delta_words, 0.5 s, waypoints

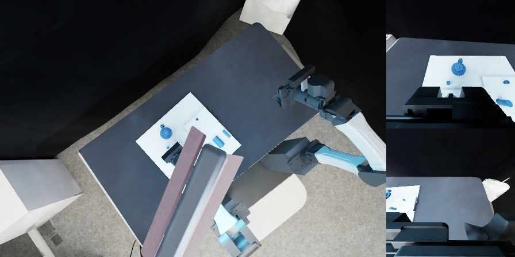R 371 843 266, -44 67 59, 80 0 60, 74. L -85 1007 14, -54 65 54, 72 1 70, 9. Camera 1075, 0 99 13, 100 0 0

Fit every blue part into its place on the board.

R right 0 L right 3 down 21 near 3 tipaway 1 cw 1 tipright 1 close 9
